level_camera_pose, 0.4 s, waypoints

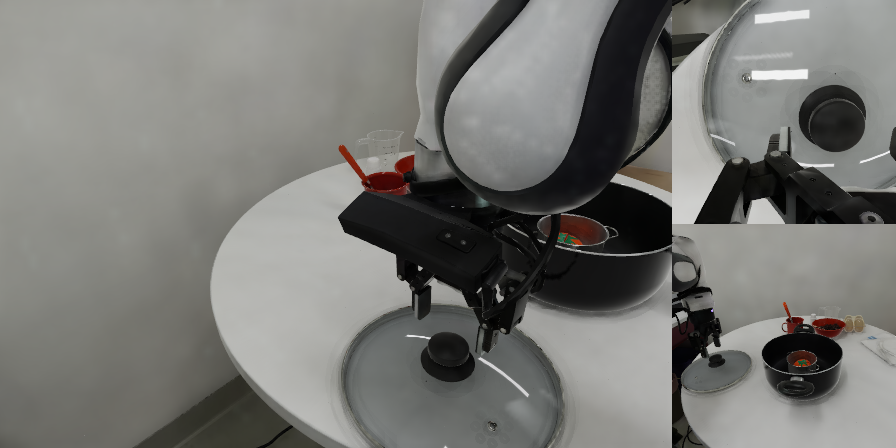R 102 335 354, -1 100 0, -68 0 73, 70. Camera 418, -3 49 87, 100 7 0
R526584339499600500432500573070

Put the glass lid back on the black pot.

R525591339499600500432500573069
